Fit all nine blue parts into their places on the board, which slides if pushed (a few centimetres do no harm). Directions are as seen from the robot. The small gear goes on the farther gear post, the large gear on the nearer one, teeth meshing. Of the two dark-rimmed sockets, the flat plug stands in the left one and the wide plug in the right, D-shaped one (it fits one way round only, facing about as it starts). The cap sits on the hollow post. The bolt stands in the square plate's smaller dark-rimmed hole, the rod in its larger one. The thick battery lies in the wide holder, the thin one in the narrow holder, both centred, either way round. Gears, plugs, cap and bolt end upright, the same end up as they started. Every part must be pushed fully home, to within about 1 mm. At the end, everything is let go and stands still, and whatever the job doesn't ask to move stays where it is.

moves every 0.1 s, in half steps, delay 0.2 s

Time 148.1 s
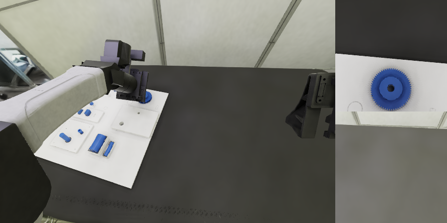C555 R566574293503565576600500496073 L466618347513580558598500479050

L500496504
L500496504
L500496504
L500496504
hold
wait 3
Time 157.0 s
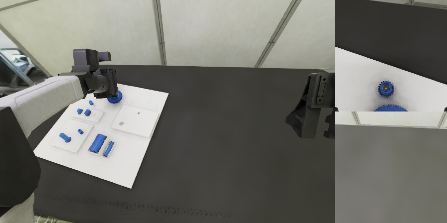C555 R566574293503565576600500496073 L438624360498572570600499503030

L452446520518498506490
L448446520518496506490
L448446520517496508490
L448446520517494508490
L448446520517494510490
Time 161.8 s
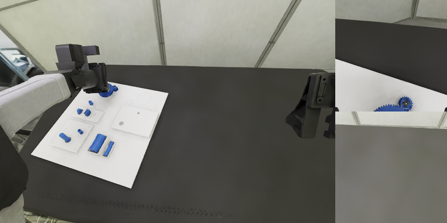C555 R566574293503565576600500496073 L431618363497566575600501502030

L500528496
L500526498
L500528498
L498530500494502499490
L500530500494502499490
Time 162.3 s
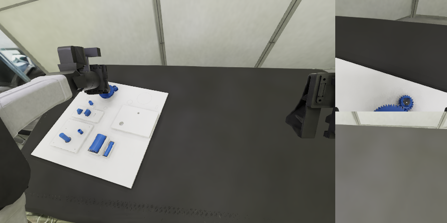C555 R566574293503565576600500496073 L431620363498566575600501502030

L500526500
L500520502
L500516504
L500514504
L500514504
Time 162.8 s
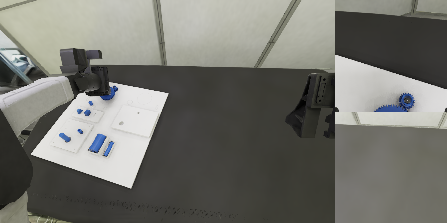C555 R566574293503565576600500496073 L431622363498567574600501502030

L500514502
L500514502
L498514502
L498512502
L500510498
L502504498
L504500498
L502500498
hold
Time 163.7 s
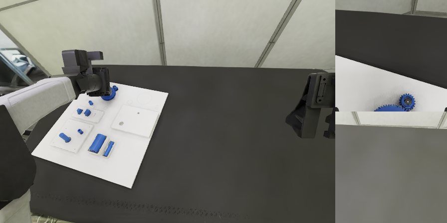C555 R566574293503565576600500496073 L431624364498567574600502501030

L502506496
L502514496496502500490
L503518494490500499490
L501522492486500499490
L501520490484500499490
L499520490484500499490
L501520488482500498490
L501520488482500498490
L501520488482500498490
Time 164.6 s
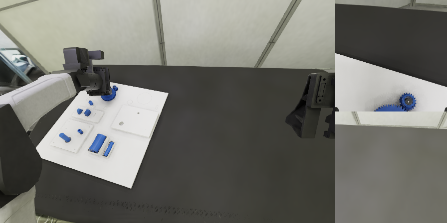C555 R566574293503565576600500496073 L431625364499572569600501500030

L501520486482500498490
L501514492486498499490
L500510496488498501490
L498506500492498501490
L498506500
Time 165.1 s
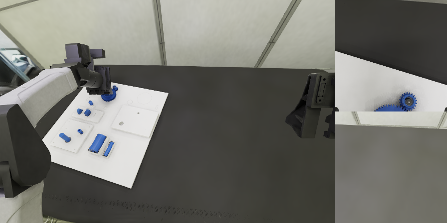C555 R566574293503565576600500496073 L431626364499577564600501500030

L498504500
L498504500
L498504500
L498504500
L498504500
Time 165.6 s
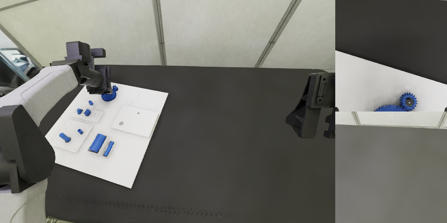C555 R566574293503565576600500496073 L431626365499578562600501500030

L498504500
L498504500
L498504500
L498504500
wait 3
L500498500500500500519
L500492500500500500519
L500492500500500500520
L498492500
L498488500
L498490498
L498490498
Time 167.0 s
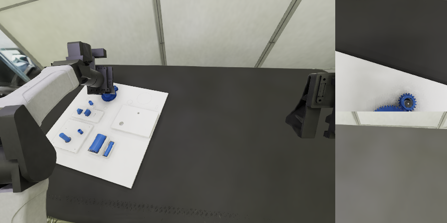C555 R566574293503565576600500496073 L431627365499579562600501500050

L498482498
L498474498
L498458498
L498446500
L501448468502500500525
L501452438504498500524
L502462434504498500514
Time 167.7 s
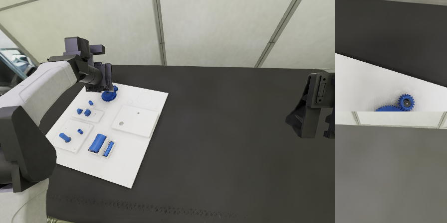C555 R566574293503565576600500496073 L431622365499578562600501500061

L503442442514498501500
L504424458528496500500
L505424442528496500500
L503424438530494501500
L503428442532494501500
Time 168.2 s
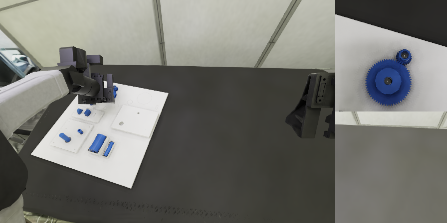C555 R566574293503565576600500496073 L432622344498581558600501501075

L503436440532494501500
L503442438530494501500
L503446436530494501500
L504446434530494501500
L504448432530492501500
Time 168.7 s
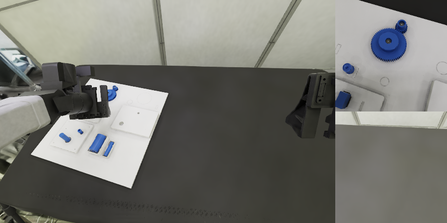C555 R566574293503565576600500496073 L433616327496575566600501504075

L504450432530492501500
L502454430528492500500
L502458428526492500500
L502462424526492500500
L503464422524494500500
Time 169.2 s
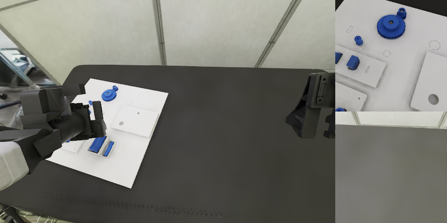C555 R566574293503565576600500496073 L434612312493568573600502508075

L503468422522494500500
L502470430518494500500
L501478436514494499500
L501488442510496499500
L498500452504496500500
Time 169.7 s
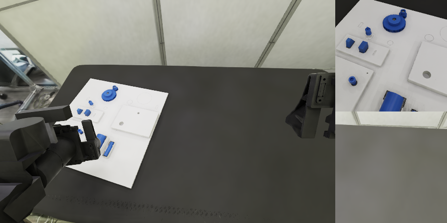C555 R566574293503565576600500496073 L435606298491559580599501510075

L498506454
L500508458
L499508460500498500500
L499508462
L499508464
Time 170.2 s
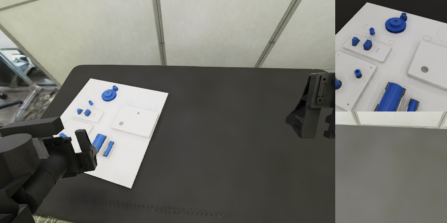C555 R566574293503565576600500496073 L436604291490556582599501511075

L501508466
L501508466500498498500
L499510470
L498514476
L498514482
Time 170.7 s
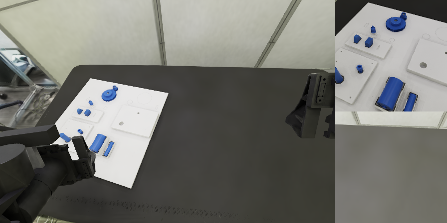C555 R566574293503565576600500496073 L436603287490555583599500512075

L497514484
L497512484
L497512486
L499508488
L501504494
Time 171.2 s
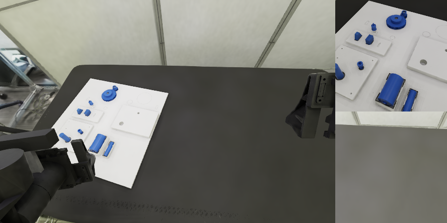C555 R566574293503565576600500496073 L436604286490556582599500512075

hold
hold
hold
hold
hold
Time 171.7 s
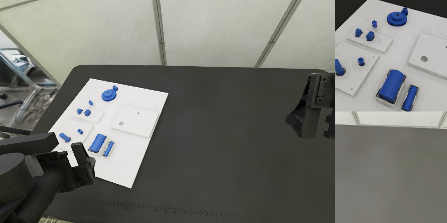C555 R566574293503565576600500496073 L436605285490556582599500513075

hold
hold
hold
hold
hold
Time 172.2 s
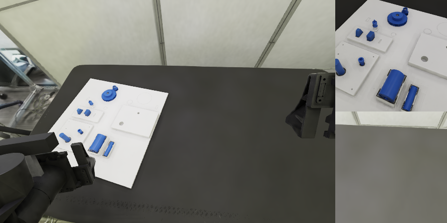C555 R566574293503565576600500496073 L436605285489556582599500513075

hold
hold
hold
hold
hold
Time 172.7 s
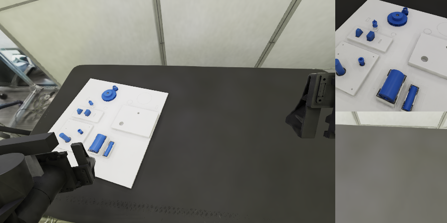C555 R566574293503565576600500496073 L436605285489556582599500513075

done
